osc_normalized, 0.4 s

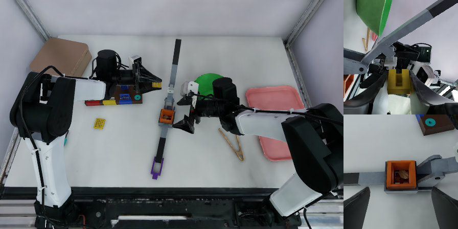R 323 -27 77, 17 93 -33, 98 -18 1, 83. L 422 42 123, 13 -98 -14, 32 -9 94, 27. Camera 1 4 715, 44 -2 -90, 0 -100 2

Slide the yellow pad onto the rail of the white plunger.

[-0.005, -0.002, -0.006, -0.006, -0.005, 0.002, -0.86, -0.034, -0.002, -0.027, -0.029, 0.014, -0.032, 0.71]
